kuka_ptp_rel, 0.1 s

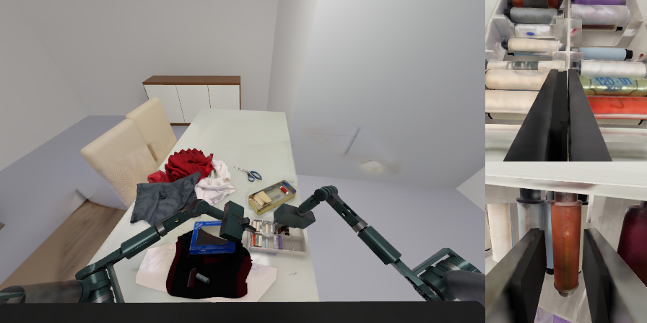R joints -68 68 59 -88 49 84 30, 486 -181 33, 2 39 -92, -3 -92 -39, 20. L joints -108 -91 142 -79 -55 55 56, 467 -50 52, -6 -79 -61, -100 8 0, 0. Torso joints 196. Base. Camera 104 0 780, 76 -1 -66, 0 -100 0

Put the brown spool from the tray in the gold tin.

R: GRIP(17.6)
